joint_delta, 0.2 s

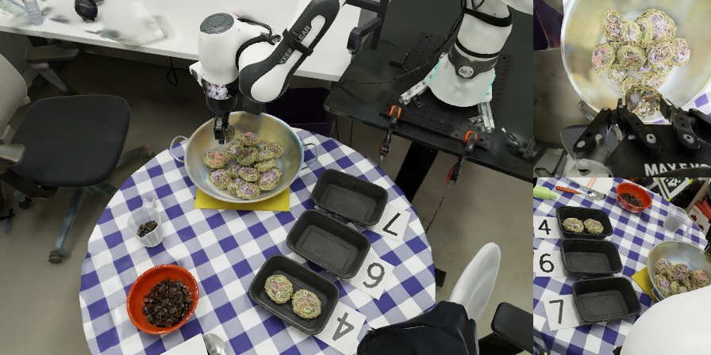R joints -35 47 -16 -98 13 145 11, 436 -516 161, -2 -7 -100, 92 40 -4, 56. Camera 1042 -60 958, -53 -28 -80, -47 88 0

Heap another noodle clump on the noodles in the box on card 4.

R503482501477512507494461
